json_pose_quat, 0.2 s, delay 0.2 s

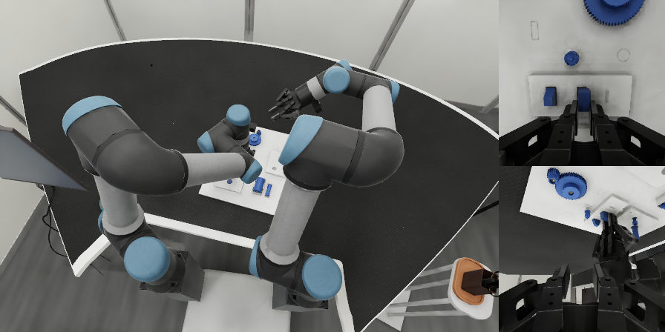R 571 -89 202, -27 77 -58, -94 -33 0, 26. L 455 36 38, 1 0 -100, -19 -98 0, 11. Camera -124 -36 1061, 47 2 -88, 9 -100 2
{"right": {"position": [0.571, -0.089, 0.202], "rotation": [0.267, -0.724, 0.515, 0.374], "gripper": 0.026}, "left": {"position": [0.455, 0.036, 0.038], "rotation": [0.002, -0.995, 0.098, -0.004], "gripper": 0.011}}

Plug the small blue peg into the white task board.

{"right": {"rotation": [0.267, -0.723, 0.515, 0.374]}, "left": {"position": [0.455, 0.036, 0.045], "rotation": [-0.003, -0.995, 0.098, -0.004], "gripper": 0.026}}
